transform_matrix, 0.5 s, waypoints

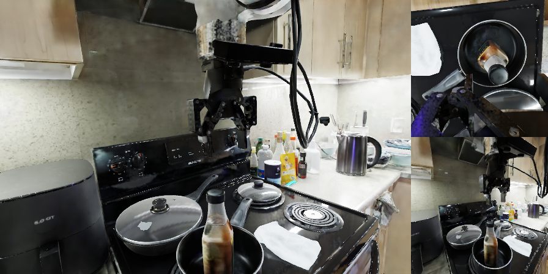R 434 200 317, 0 0 -100, 10 100 0, 75. Camera 146 448 409, 81 -56 -17, -58 -81 -6
matrix: -0.995 0.099 -0.002 0.434 0.099 0.995 -0.002 0.200 0.002 -0.002 -1.000 0.317; gripper: 0.075

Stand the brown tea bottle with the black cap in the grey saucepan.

matrix: -0.995 0.098 -0.008 0.437 0.098 0.995 0.003 0.202 0.008 0.002 -1.000 0.314
